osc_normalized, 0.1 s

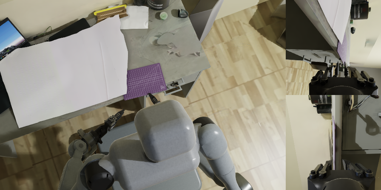R 294 -107 -5, 96 29 -3, -2 -1 -100, 31. L 256 57 24, 41 -89 -21, 9 -19 98, 41. Camera -51 59 1781, 20 -7 -98, -34 -94 0

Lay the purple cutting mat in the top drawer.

[0.000, -0.003, 0.003, 0.000, 0.000, 0.000, 0.33, 0.002, 0.000, 0.001, 0.000, 0.000, 0.000, 0.10]
